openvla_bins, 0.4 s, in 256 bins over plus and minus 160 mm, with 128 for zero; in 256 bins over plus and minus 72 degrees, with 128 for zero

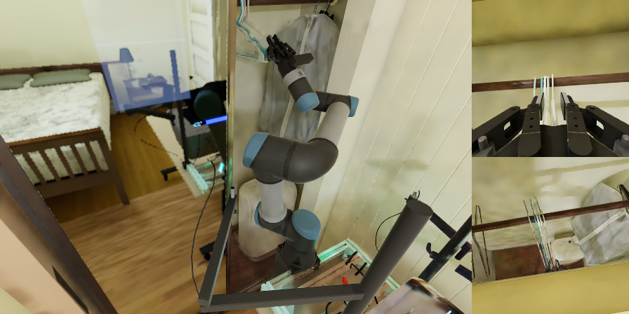R 143 -448 867, -43 -89 14, 82 -32 47, 24. Camera 1039, 0 -83 -56

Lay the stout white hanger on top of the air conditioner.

126 130 132 128 128 128 0
